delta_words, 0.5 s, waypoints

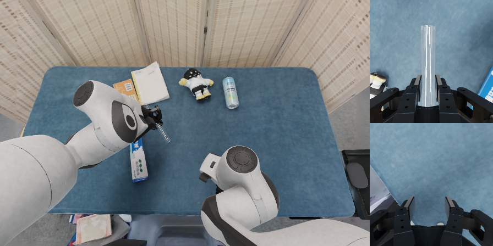R 134 781 81, 2 100 -9, 52 6 85, 44. L -109 706 302, 40 91 14, -76 41 -51, 19. Camera 868, 0 92 40, 100 0 0

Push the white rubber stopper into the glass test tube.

R right 112 down 3 near 26 tipnear 3 ccw 10 tipleft 5 close 1 L right 145 away 1 tipaway 9 cw 10 tipright 6 close 19
